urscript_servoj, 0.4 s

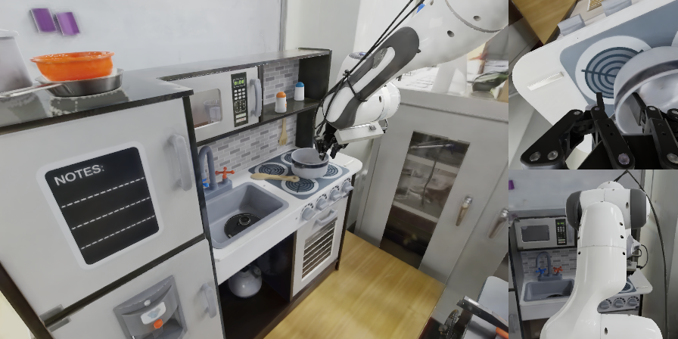R joints -14 33 -8 -106 4 157 1, 675 -266 54, 29 -15 -94, 43 90 -1, 37. Camera 238 455 458, 65 -58 -49, -68 -74 -3
servoj([-0.2368, 0.5692, -0.1391, -1.8542, 0.0619, 2.7369, 0.0164])
rq_move(151)

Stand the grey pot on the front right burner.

servoj([-0.2445, 0.5968, -0.1321, -1.8257, 0.0803, 2.7499, 0.0071])
rq_move(152)
